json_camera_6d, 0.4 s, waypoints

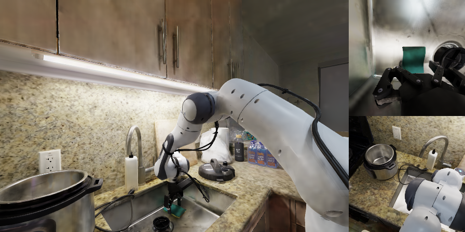R 2 537 805, 5 100 -4, -61 0 -79, 85. Camera 541, -3 -100 1
{"arm": {"position": [0.002, 0.537, 0.805], "rotation": [0.790, -0.060, -0.611, -0.612, 0.001, -0.791], "gripper": 0.085}}

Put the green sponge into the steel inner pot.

{"arm": {"position": [-0.001, 0.545, 0.814], "rotation": [0.803, -0.031, -0.595, -0.595, 0.007, -0.804], "gripper": 0.041}}
